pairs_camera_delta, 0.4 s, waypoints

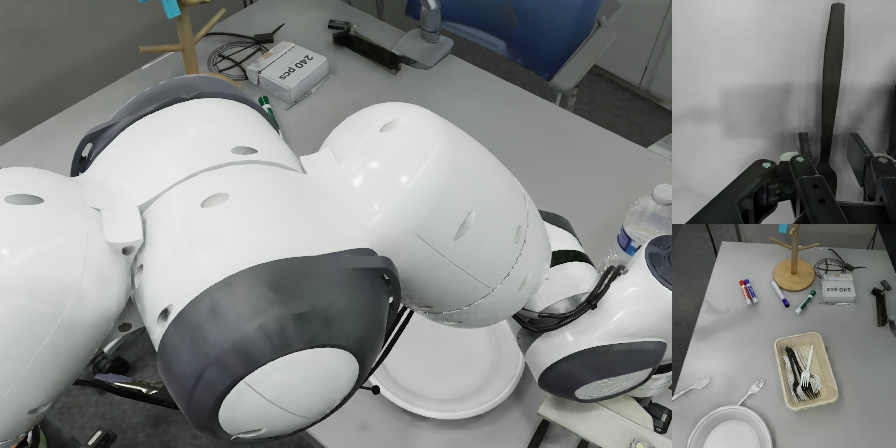R 314 242 884, 5 60 80, -84 -40 36, 33. Camera 841, 0 -66 -75

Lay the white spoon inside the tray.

position x=-18 y=-28 z=-35 rotation rx=-0.1 ry=-0.6 rz=-0.1 grip=-1
